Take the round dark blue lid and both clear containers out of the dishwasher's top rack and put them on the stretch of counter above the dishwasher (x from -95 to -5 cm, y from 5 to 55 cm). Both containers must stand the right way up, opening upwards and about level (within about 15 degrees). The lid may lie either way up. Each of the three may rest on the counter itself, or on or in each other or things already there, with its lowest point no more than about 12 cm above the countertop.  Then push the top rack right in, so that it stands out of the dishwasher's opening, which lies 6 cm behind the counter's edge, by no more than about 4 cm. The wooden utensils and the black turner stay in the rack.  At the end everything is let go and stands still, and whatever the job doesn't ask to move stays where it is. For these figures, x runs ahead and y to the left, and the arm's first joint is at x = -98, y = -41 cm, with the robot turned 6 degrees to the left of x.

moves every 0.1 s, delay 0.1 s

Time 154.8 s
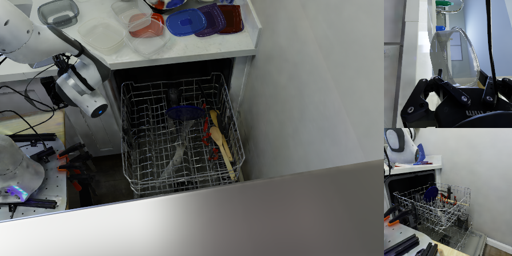C556 R363699471435494576505400496080e367597381

R505502512
R504500510
R504500509
R504500509
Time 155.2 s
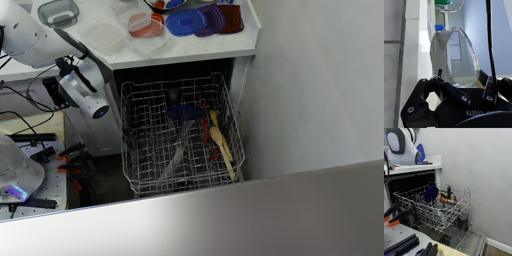C556 R363700472435493576505400495080e371598382

R503499508
R502499506
R501500503
hold
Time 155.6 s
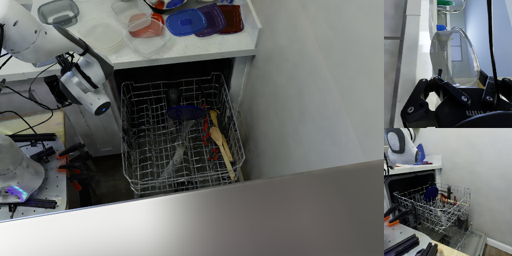C556 R364700474434495575502400495080e371598382

hold
hold
hold
hold
hold
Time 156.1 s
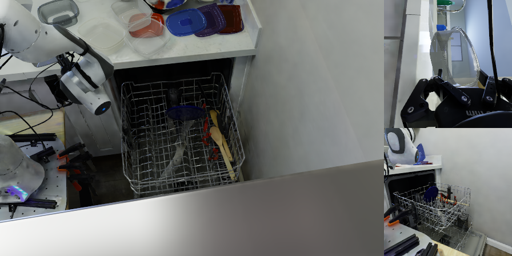C556 R364700474434495575503400496080e371598382

R501504500
R500508500
R500514501
R500519501
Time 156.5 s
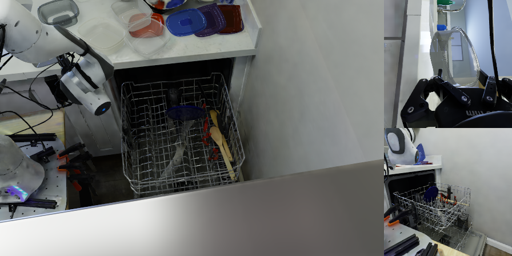C556 R364701474434495575504400497080e372599383

R500518501
R499517501
R499514500502499498514
R499511499502499497510
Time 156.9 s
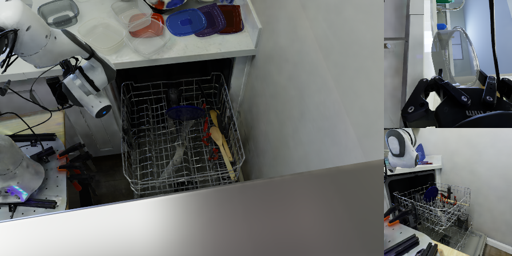C556 R364705475435494576506400498078e377600383

R499509498502499496511
R498506497502498496500
R498503497502498497500
R498503497502498497500
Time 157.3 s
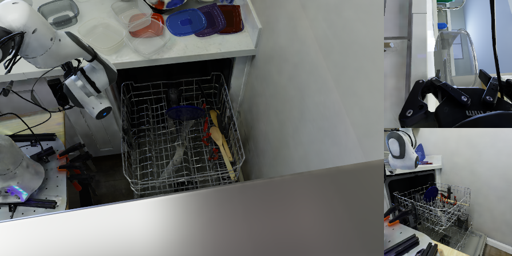C556 R365706475436494576506400498088e379602384

R498502497502498497500
R499502497
R499501498
R500501498
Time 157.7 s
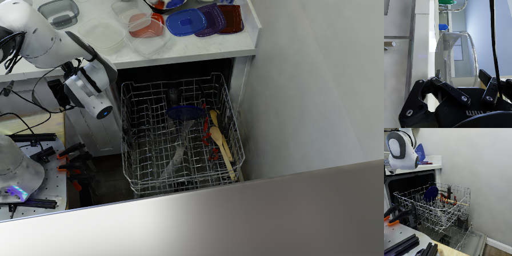C556 R364707475434495575503400496088e379602384

hold
R500503499
R500506500
R501513499
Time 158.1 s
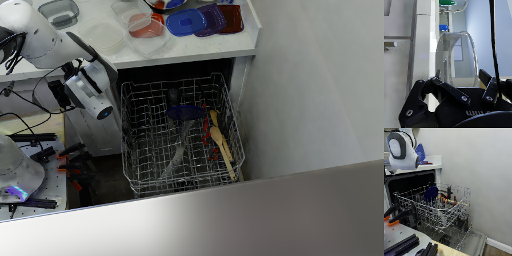C556 R364708474434495575503400496088e380602384

R501519499
R502522499
R502523499
R502519491498502499500
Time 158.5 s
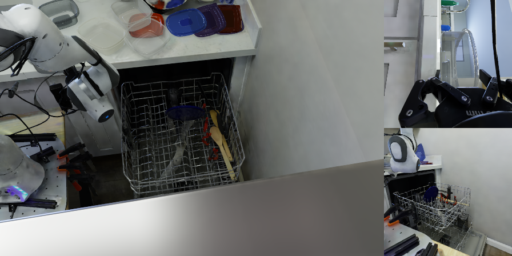C556 R364712474434496575502400496088e384605384

R503514482495504497500
R503507473493505495500
R501502465491506493500
R499497466492505493500
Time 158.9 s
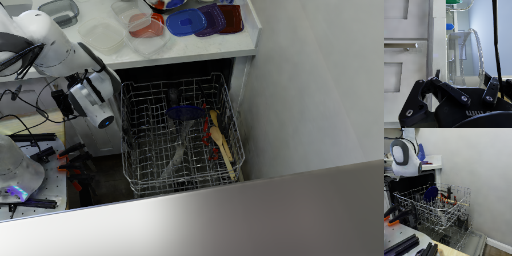C556 R366718470436499577501400500088e387606384

R498494470492505493500
R498494478494503495500
R497494485495502497500
R498495490496502498500
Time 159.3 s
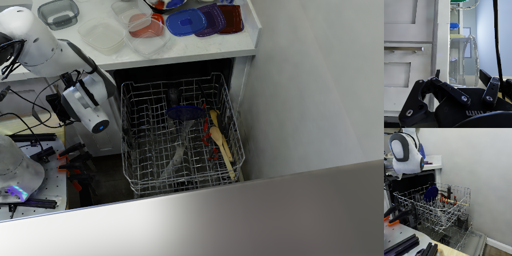C556 R366718464439506579496400504088e380602382

R498496492497502500500
R499497493497502500500
R499497494497502500500
R500497495497502500500
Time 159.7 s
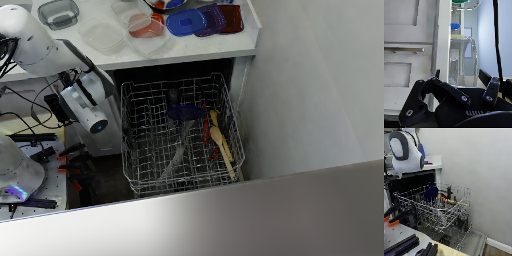C556 R365718463439507579494400505088e377600381

R500497497
R500497499
R499498501
R500499503
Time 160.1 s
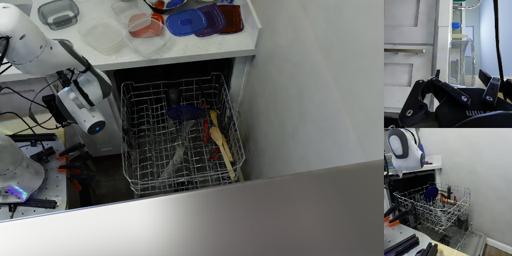C556 R365717461440509579494400507088e374599381

R500500503
R501501503
R501501502
R501501502
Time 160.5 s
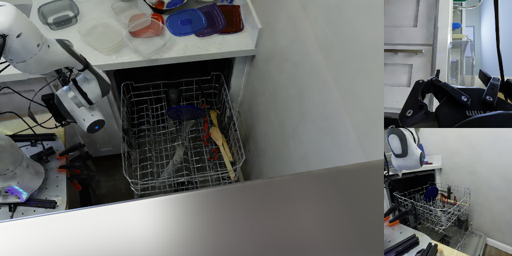C556 R365717461440510579494400508088e373598380

R501501501
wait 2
R498495500
R496489499
R491477497
R487465495
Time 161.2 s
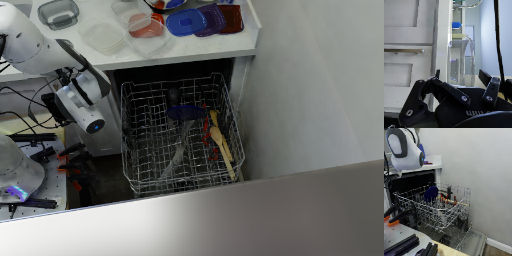C556 R365716462440509580495400508088e372598380

R485462498
R484464502
R484473511
R483481519
